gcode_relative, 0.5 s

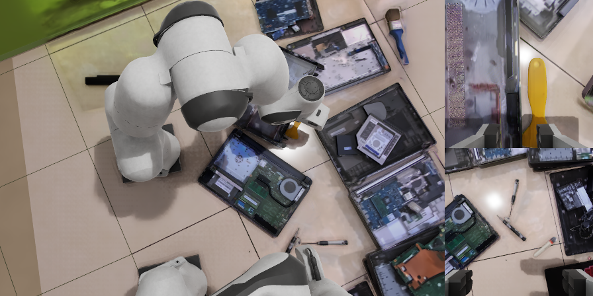R 334 -223 326, 1 0 -100, 1 -100 0, 78. L 473 240 66, 5 -1 -100, 76 -64 4, 31. Camera 178 21 1123, 3 15 -99, 98 -22 0

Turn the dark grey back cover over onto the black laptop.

T2 G91 G1 X1.4 Y-0.3 Z-6.1 A0.0 B0.1 C0.5 S31.5
